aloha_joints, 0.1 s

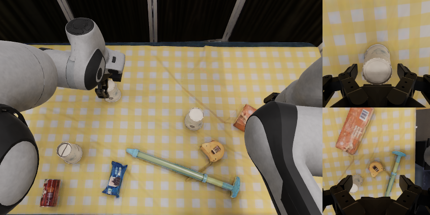R joints 0 -41 -1 -154 -1 113 46, 329 -258 295, -1 0 -100, -100 3 1, 85. L joints -2 17 -1 -130 1 147 43, 534 221 79, -1 0 -100, -100 2 1, 74. Camera 150 -12 872, 37 3 -93, 8 -100 0
[-0.028, 0.293, -0.022, -2.276, 0.011, 2.564, 0.747, 0.87, 0.002, -0.707, -0.020, -2.690, -0.012, 1.978, 0.798, 1.00]

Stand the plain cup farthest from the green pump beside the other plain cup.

[-0.028, 0.298, -0.022, -2.282, 0.013, 2.582, 0.745, 0.65, 0.002, -0.707, -0.020, -2.690, -0.012, 1.978, 0.798, 1.00]
